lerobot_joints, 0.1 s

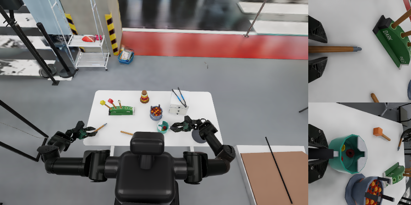R joints -23 -55 41 -81 -26 -5 59, 423 -199 53, 11 81 -58, 99 -14 -1, 20. L joints -18 77 -58 -68 54 -18 -40, 399 465 17, 49 -53 -69, -74 -68 1, 31. Camera -169 -22 1339, 55 -1 -83, 1 -100 2
{"right_j1.pos": -22.5, "right_j2.pos": -55.3, "right_j3.pos": 40.6, "right_j4.pos": -81.4, "right_j5.pos": -25.9, "right_j6.pos": -4.8, "right_j7.pos": 58.9, "right_grip.pos": 21, "left_j1.pos": -17.9, "left_j2.pos": 77.3, "left_j3.pos": -57.9, "left_j4.pos": -68.3, "left_j5.pos": 54.3, "left_j6.pos": -17.7, "left_j7.pos": -40.3, "left_grip.pos": 32}

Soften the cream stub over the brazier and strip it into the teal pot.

{"right_j1.pos": -22.5, "right_j2.pos": -55.3, "right_j3.pos": 40.6, "right_j4.pos": -81.4, "right_j5.pos": -25.9, "right_j6.pos": -4.8, "right_j7.pos": 58.9, "right_grip.pos": 0, "left_j1.pos": -16.5, "left_j2.pos": 81.8, "left_j3.pos": -57.8, "left_j4.pos": -72.1, "left_j5.pos": 56.6, "left_j6.pos": -18.2, "left_j7.pos": -40.2, "left_grip.pos": 33}
